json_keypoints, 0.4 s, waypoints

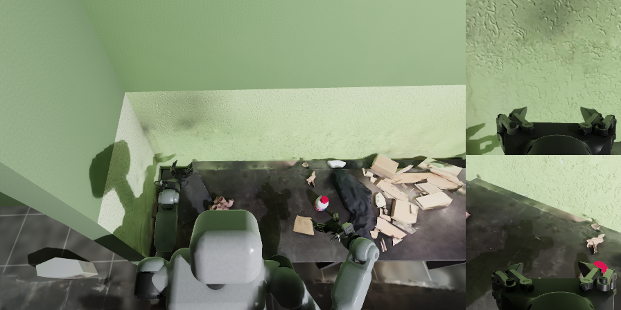R 310 -499 243, 69 27 -67, 46 -88 11, 89. L 653 219 219, 95 -13 -28, -14 -99 -1, 89. Camera -87 -47 1479, 53 -1 -85, -2 -100 1
{"right": {"points": [227.0, -531.3, 323.8, 284.5, -450.4, 237.0, 334.6, -546.9, 249.1]}, "left": {"points": [538.6, 234.6, 252.4, 645.5, 165.0, 218.9, 660.3, 273.4, 219.7]}}

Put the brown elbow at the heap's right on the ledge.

{"right": {"points": [298.4, -537.4, 368.1, 335.5, -463.4, 265.4, 403.0, -546.4, 288.3]}}
